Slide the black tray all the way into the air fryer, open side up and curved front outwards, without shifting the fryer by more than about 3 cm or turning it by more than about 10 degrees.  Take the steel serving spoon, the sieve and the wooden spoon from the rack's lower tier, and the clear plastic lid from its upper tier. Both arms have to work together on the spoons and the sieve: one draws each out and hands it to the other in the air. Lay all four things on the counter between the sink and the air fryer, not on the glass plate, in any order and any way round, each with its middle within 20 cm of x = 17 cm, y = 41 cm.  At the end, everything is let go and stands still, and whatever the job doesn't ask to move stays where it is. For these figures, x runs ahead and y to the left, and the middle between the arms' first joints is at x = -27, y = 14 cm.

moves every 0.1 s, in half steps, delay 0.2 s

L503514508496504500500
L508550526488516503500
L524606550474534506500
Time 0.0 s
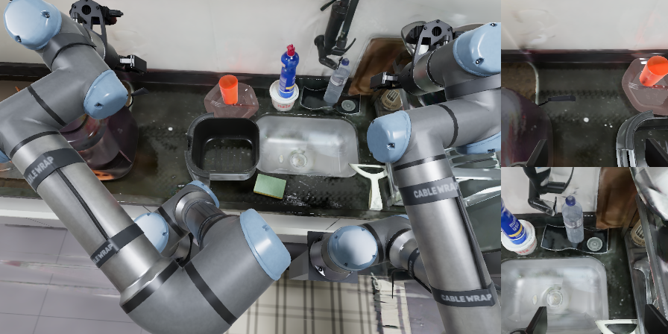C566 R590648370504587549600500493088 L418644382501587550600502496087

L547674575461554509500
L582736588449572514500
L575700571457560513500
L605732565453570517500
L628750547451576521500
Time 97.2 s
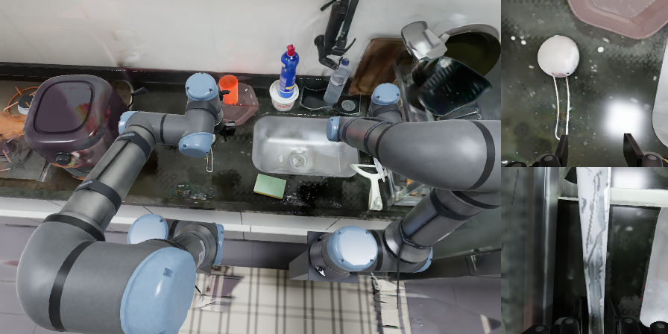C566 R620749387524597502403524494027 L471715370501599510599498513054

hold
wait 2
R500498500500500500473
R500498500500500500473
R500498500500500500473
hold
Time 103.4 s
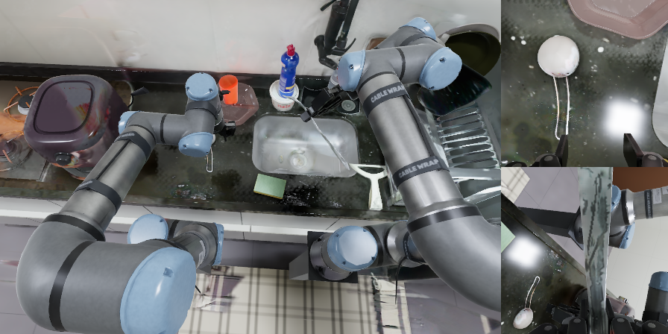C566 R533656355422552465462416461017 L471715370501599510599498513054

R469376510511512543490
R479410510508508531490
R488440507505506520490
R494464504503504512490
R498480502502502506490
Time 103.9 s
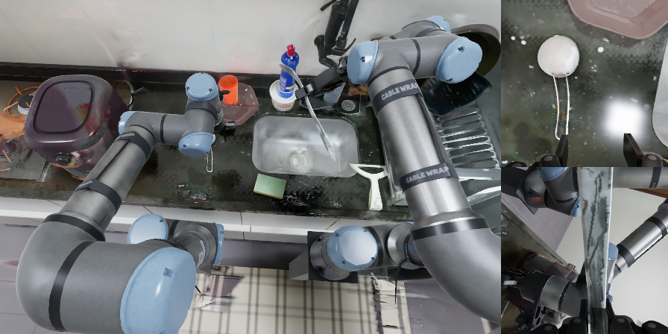C566 R526635355409530472484411458017 L471715370501599510599498513054

R498488502
R500492500
R500494500
R500496500
hold
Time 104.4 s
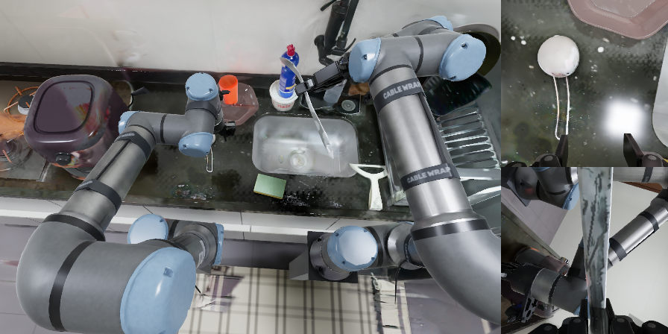C566 R526632356407527473487411457017 L471715370501599510599498513054

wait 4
L504500502502500498500
L515494507508498495500
L529488516513494489500
L550478527523490482500
L571466535530488474500
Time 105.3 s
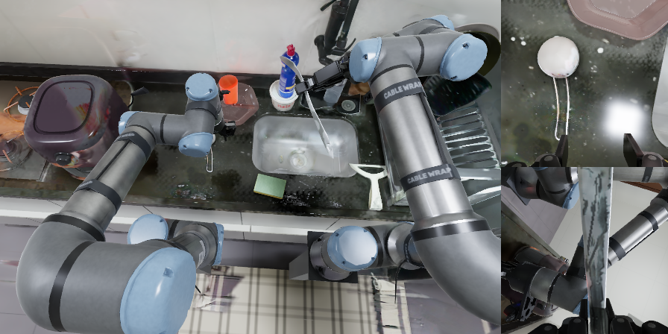C566 R526631356407527474487411457017 L471715371502599512599497513054

L591450542540484465500
L609432542545484457500
L625412539550484448500
L638392530552486440500
L647372516553488432500
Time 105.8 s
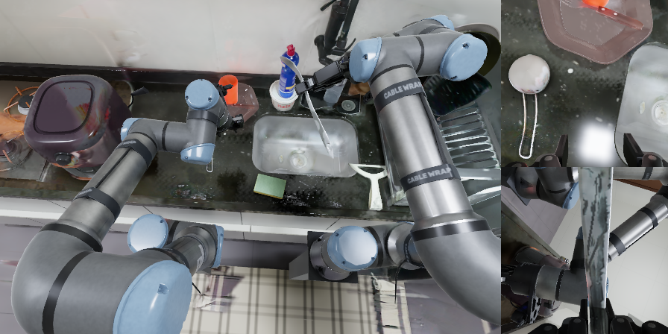C566 R526631356407527474487411457017 L482709376514595528596481518054

L652354497553494426500
L654338473552500420500
L652326445550506418500
L645318418546512417500
L635316390542520419500
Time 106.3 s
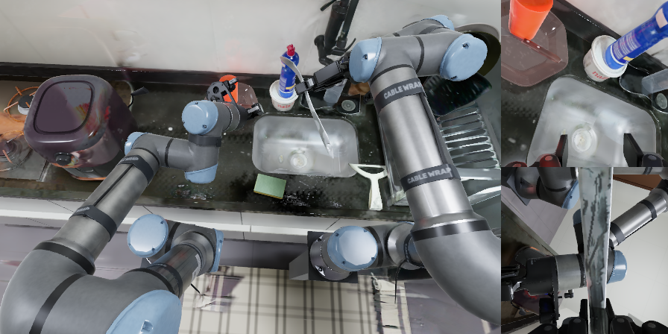C566 R526631356407527474487411457017 L506688378544570556579440511054

L621320365539526421500
L605330344535530425500
L590344331531534432500
L574360322528536438500
L558380323524538446500
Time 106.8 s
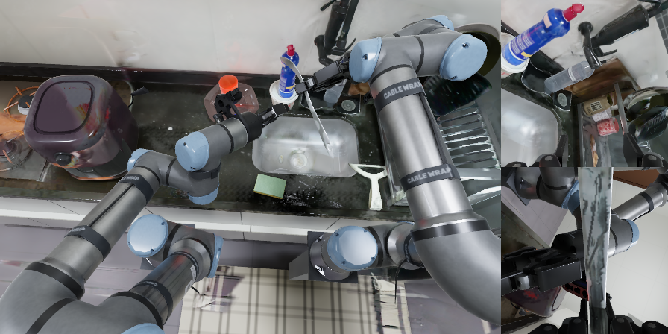C566 R526632356407527473487411457017 L523663363570536561552415491054

L542400333521536454500
L530420352517532463500
L521440376514528471500
L513458407509520479500
L508474439505514488500
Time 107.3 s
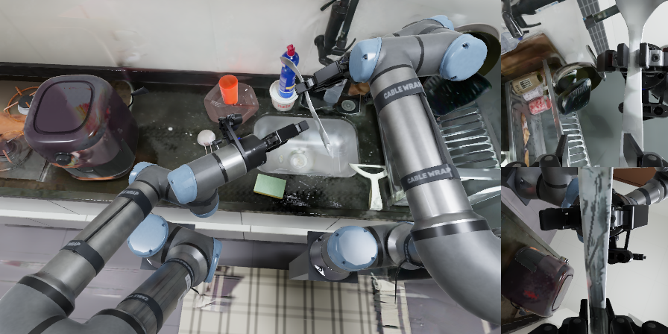C566 R526632356407527473487411457017 L532644337587505549522407472054

L503486464503508492500
L503494480502504496500
L501498488
L501500492
hold
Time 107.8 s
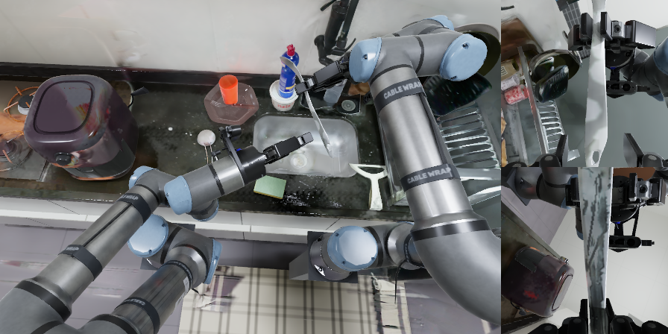C566 R526632356407527473487411457017 L533641329590499544515406468054

hold
hold
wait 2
L511496509
L540492521502502500500
L571492533502504498500
